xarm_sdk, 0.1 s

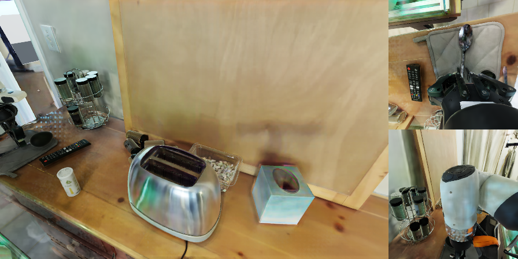R 302 298 30, -1 -11 -99, 6 99 -11, 19. Camera 81 -555 536, 74 34 -57, 45 -89 5
arm.set_servo_cartesian([302.1, 297.6, 29.5, -173.7, -0.5, 176.5])
arm.set_gripper_position(188)

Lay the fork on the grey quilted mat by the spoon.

arm.set_servo_cartesian([304.0, 301.4, 53.8, -173.9, -0.8, 176.7])
arm.set_gripper_position(195)
